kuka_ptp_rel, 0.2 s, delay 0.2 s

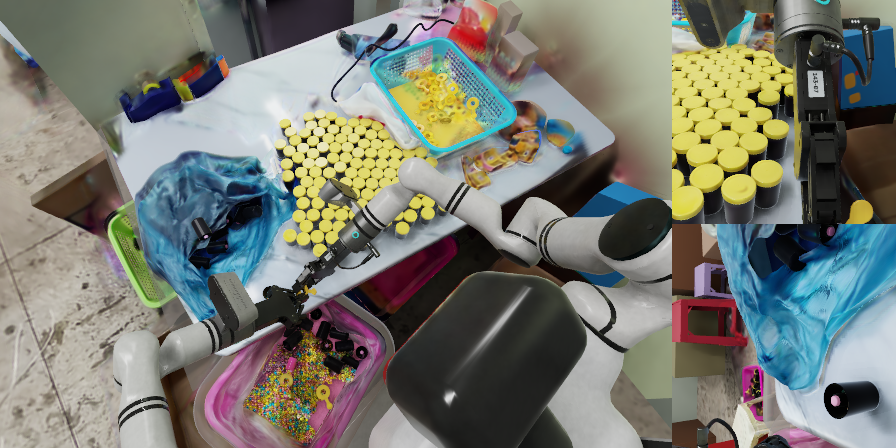R joints 23 114 -89 -71 -104 -74 189, 343 -17 90, 14 81 -57, -10 -56 -82, 26. L joints -46 -104 109 36 73 77 -75, 325 1 87, -14 -82 -55, -99 17 0, 3. Camera 127 98 838, 32 -31 -89, -70 -72 0

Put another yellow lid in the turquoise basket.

R: PTP_REL {A1 -0.26, A2 -0.91, A3 -1.90, A4 -0.51, A5 1.16, A6 1.49, A7 0.73}
R: GRIP(0.0)
L: PTP_REL {A1 0.11, A2 0.07, A3 -0.03, A4 0.04, A5 0.06, A6 -0.03, A7 -0.03}
L: GRIP(0.0)
